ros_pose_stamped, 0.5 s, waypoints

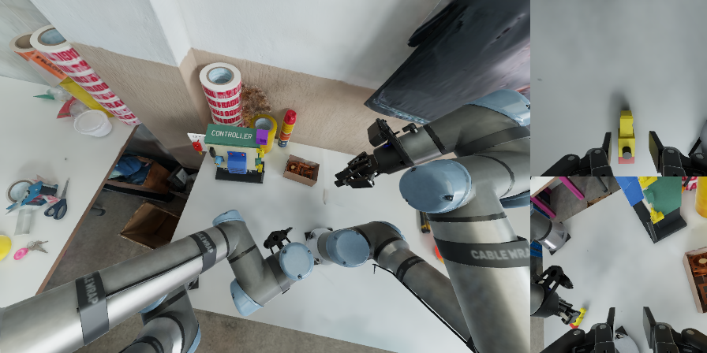R 203 -281 327, -3 55 -84, 76 -53 -37, 33. L -30 -111 72, -15 -8 -99, 37 -93 2, 43. Camera 69 6 762, 37 -13 -92, -15 -99 7
right_pose: {position: {x: 0.2027, y: -0.2811, z: 0.3273}, orientation: {x: -0.868, y: -0.407, z: -0.108, w: 0.265}}
right_gripper: {position: 0.0327}
left_pose: {position: {x: -0.0302, y: -0.1107, z: 0.0717}, orientation: {x: 0.979, y: 0.188, z: -0.081, w: 0.025}}
left_gripper: {position: 0.0433}

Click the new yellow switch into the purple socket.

right_gripper: {position: 0.0332}
left_pose: {position: {x: -0.0407, y: -0.1128, z: 0.0146}, orientation: {x: 0.980, y: 0.182, z: -0.081, w: 0.019}}
left_gripper: {position: 0.0438}
